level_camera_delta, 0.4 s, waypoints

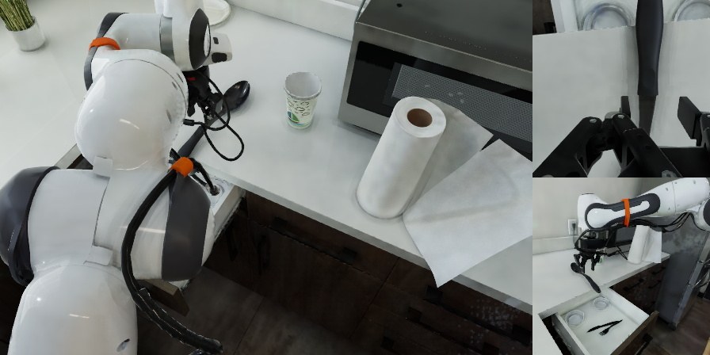R -161 722 686, 0 100 -1, -83 1 55, 50. Camera 794, 0 82 58, 100 0 0

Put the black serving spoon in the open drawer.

R496552498500499499501
